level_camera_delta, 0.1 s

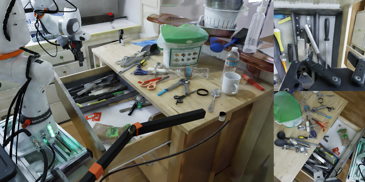R -369 574 1236, -4 100 6, -52 -7 85, 88. Camera 594, 0 54 84, 100 0 0

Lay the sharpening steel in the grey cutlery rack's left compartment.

R499504501500499500501
